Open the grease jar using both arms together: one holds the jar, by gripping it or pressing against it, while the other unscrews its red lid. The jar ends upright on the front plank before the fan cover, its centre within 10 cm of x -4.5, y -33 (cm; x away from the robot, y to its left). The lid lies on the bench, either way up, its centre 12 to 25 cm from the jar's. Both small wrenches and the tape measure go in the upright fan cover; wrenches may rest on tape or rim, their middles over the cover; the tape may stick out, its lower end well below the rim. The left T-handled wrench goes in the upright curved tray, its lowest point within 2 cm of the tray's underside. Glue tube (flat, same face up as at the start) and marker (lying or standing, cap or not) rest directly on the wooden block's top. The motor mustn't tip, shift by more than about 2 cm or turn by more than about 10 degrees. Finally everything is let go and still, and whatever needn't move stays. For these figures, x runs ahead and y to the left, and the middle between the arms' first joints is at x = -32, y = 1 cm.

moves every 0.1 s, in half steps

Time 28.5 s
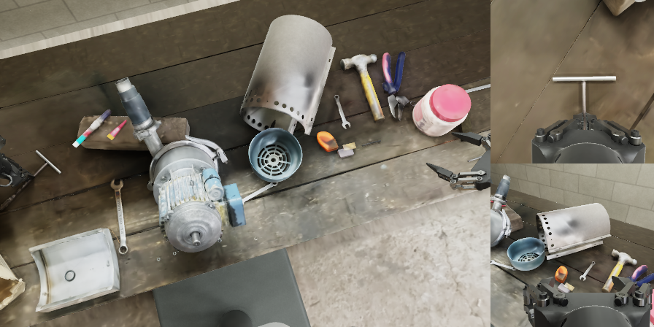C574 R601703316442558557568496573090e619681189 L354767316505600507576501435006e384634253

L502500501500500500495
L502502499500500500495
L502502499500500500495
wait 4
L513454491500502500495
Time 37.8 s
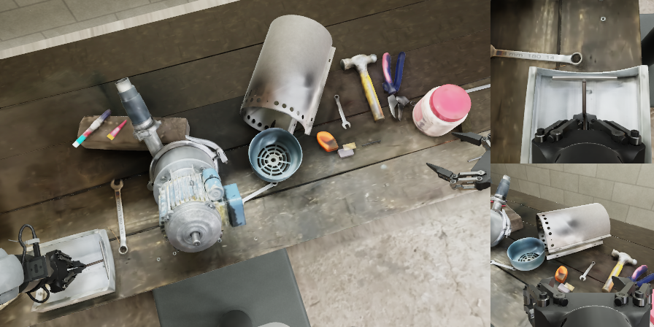C574 R601703316442558557568496573090e619681189 L399760256521597510530504405006e378602223

L504508499
L504502499
hold
hold
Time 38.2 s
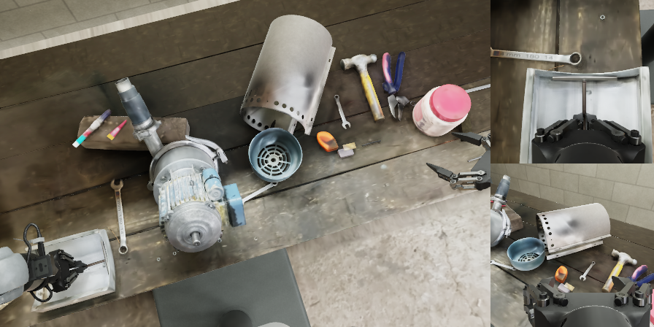C574 R601703316442558557568496573090e619681189 L399760256519598509529503404006e379602225

L500500500500500500519
L500500500500500500519
L500500500500500500515
hold
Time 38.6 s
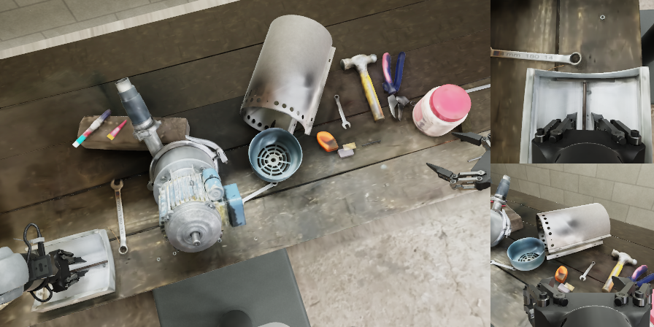C574 R601703316442558557568496573090e619681189 L399760256519598509529503404023e379601224

hold
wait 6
L500456500
L500410500
L502390499502498499500
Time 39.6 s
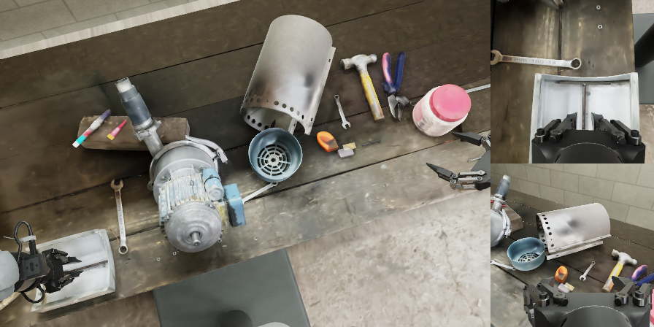C574 R601703316442558557568496573090e619681189 L399749256520598509529503404024e383594217

L507392490503498497500
L527406472505498489506
L545420459505496481506
L551444450504494478510
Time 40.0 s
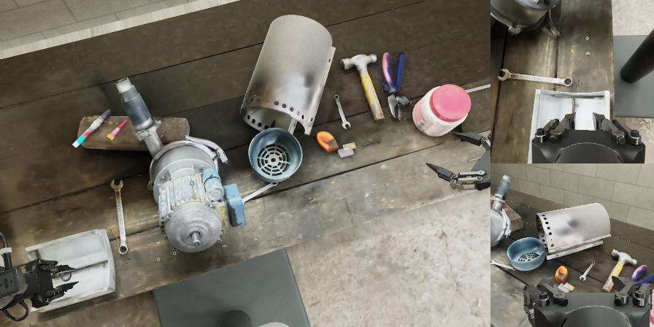C574 R601703316442558557568496573090e619681189 L406731250529595512531503405029e389582198

L548460455505494481507
L545468457505494483500
L531480471503496488500
L525484476500498492506
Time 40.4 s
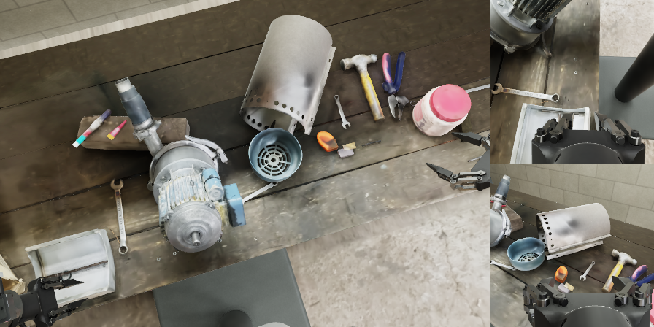C574 R601703316442558557568496573090e619681189 L413725243538591516534502406036e390580186

L523484477501498490506
L522484479503498490500
L517488482502498492500
L515490483
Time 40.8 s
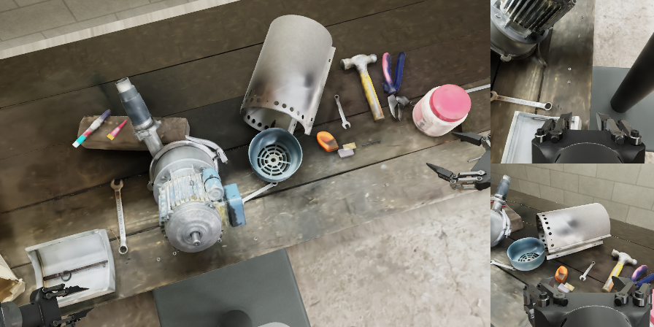C574 R601703316442558557568496573090e619681189 L418722239543588517536501407040e392580180

L512492487501498496500
L511492489
L509494490501498496500
L509492490
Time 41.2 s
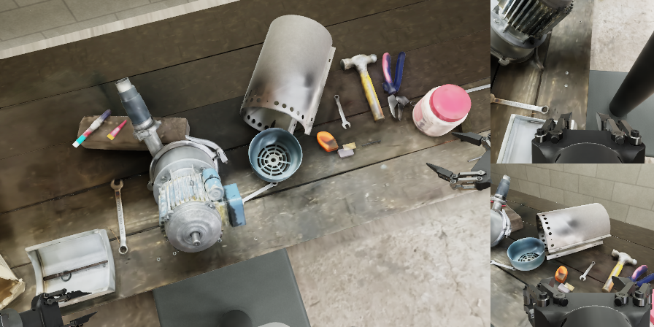C574 R601703316442558557568496573090e619681189 L420720237545587519537501407040e393579177

L509494490499500496500
L506496493e497504489
hold
hold
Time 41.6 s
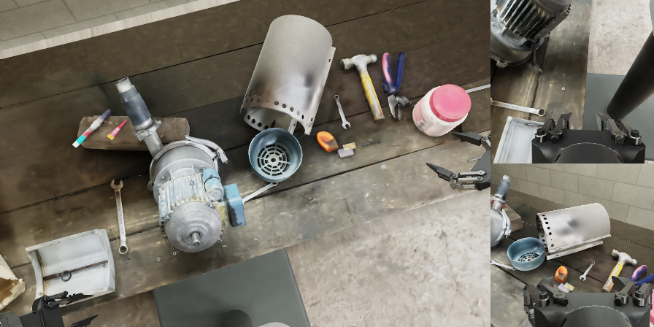C574 R601703316442558557568496573090e619681189 L421720236547587518537500407040e393579176

hold
hold
R493502509e502498507
R475512530499496504500e511494526
R446524560495492509500e520488555
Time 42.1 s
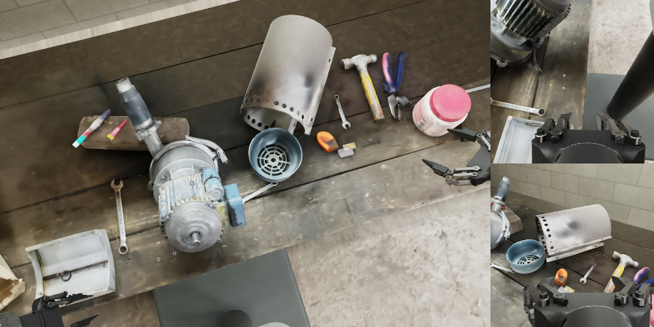C574 R598704320440557556567498574090e620680193 L421720236547587518537500407040e393579175

R422538584492490508500e528480585
R402552597488488507500e530470606
R390566602482488503500e528458624
R391582600478490498500e521446639
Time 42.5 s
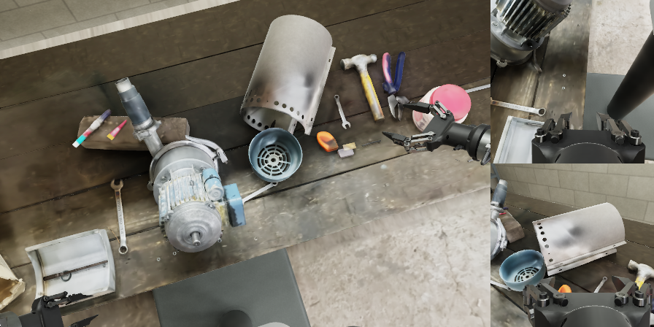C574 R580716340434559547563509577090e625674213 L421720236547587518537500407040e393579175

R397594592476492491500e510436644
R420604579476496483500e498426641
R448604568478500475500e487418636
R480598557480502467500e476414624
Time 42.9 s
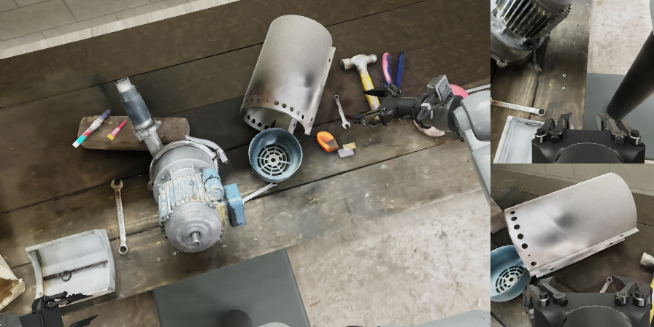C574 R567735356442573537565513575090e624660238 L421720236547587518537500407040e393579175

R510588546482504462500e467418611
R530574540486506463500e463422594
R550546537493508467500e463428573
R547520534497506472500e469444552
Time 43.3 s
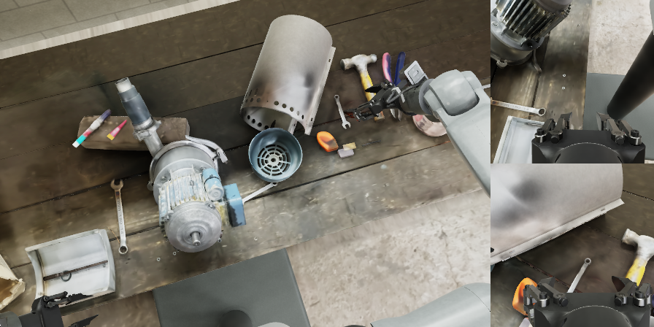C574 R573749363463587533571504570090e619646255 L421720236547587518537500407040e393579175

R532510519499502483500e481466532
R512502510500500494500e490486514
R505500504
hold
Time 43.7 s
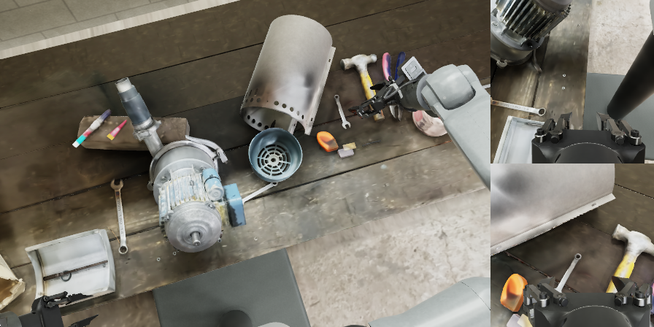C574 R576750365468589533571500570090e617643258 L421720236547587518537500407040e393579175

hold
hold
R493508496501516498482
R486516490501532498482
R469520477499534504470
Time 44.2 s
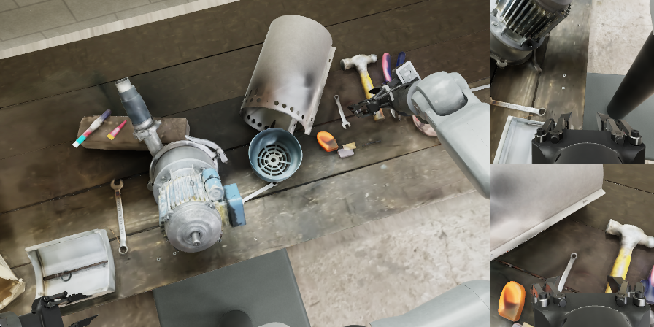C574 R575752365475589538582499558072e618645256 L421720236547587518537500407040e393579175

R471520477499534504479
R474522480499532502470e501496498
R476520481498526501479e496486507
R483514485498518499487
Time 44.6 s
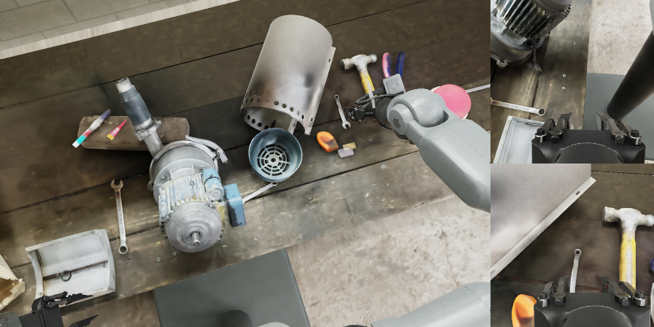C574 R572755362483589542593500538040e618645255 L421720236547587518537500407040e393579175

R487504494500510500500
R488508490500508500482
R490506493500512500482e490478514
R486508490500512500488e487470517
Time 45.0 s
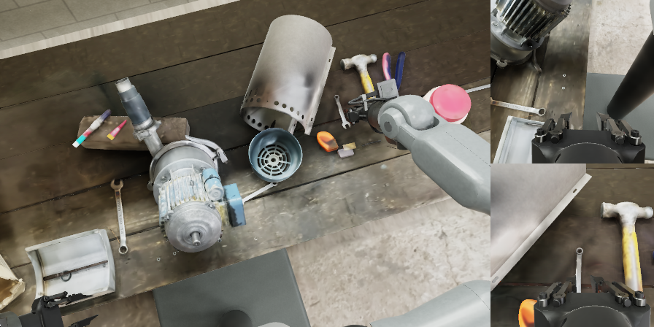C574 R570757360486589544596500529023e617644257 L421720236547587518537500407040e393579175

R491506493501512498500
R488506492500512500500
R490508493498506499500
R493504496e491484510
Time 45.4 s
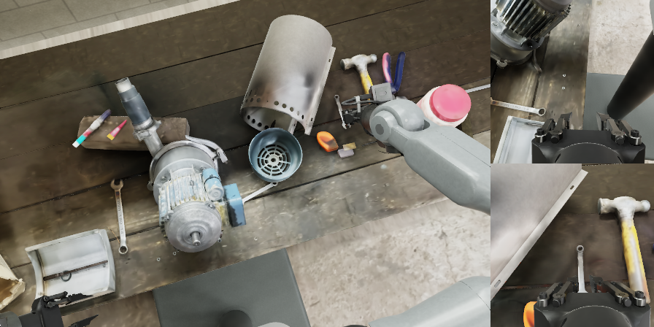C574 R569758359490589544597500523022e616641259 L421720236547587518537500407040e393579175

Re494488507
hold
hold
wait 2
R497504503
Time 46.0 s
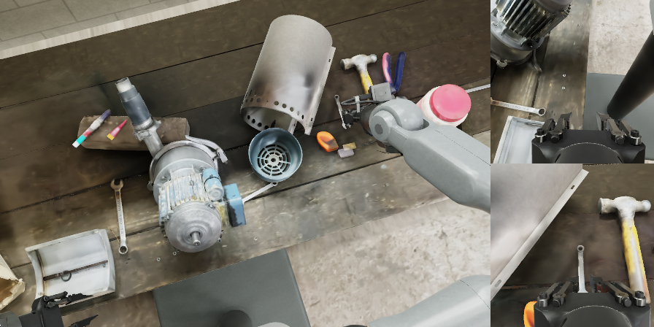C574 R569758359490589544597500523022e615640260 L421720236547587518537500407040e393579175

R496508505
R498510506
R500510506
R500510506e484480520
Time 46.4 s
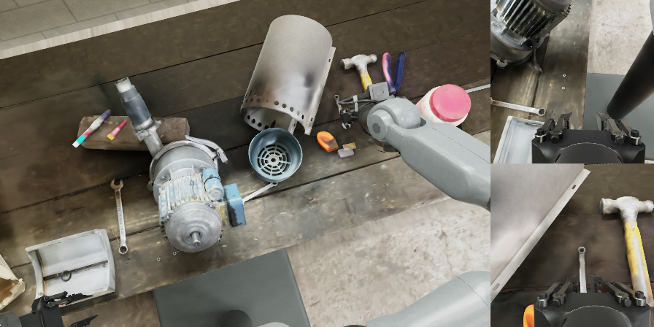C574 R568760361489589544597500523022e613638262 L421720236547587518537500407040e393579175

R500510506e482478520
R503510505
R500510506
R499510504
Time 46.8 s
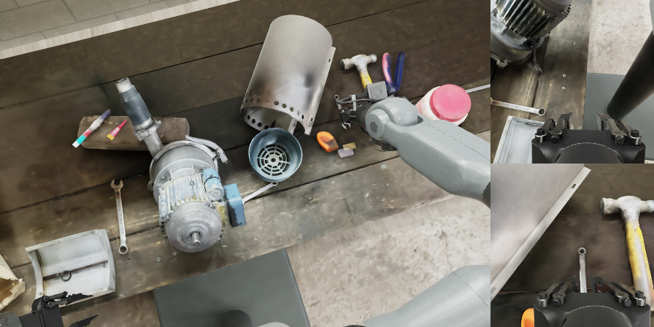C574 R568762362490589544597500523022e611636266 L421720236547587518537500407040e393579175

R499510504
R499512504
R501512504
R501512502e488492513
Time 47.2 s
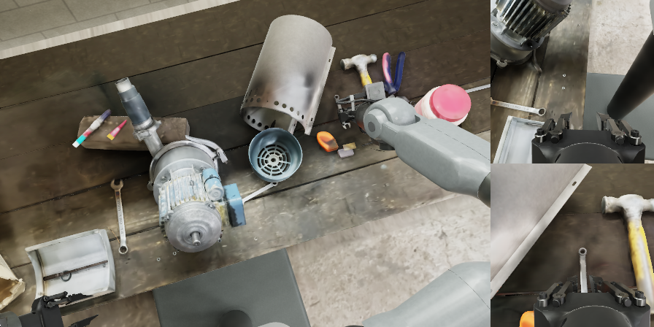C574 R567764363489589544597500523022e609636268 L421720236546587518537500407040e393579175

R501512502e489492511
R502512499
R502510499
R500510500
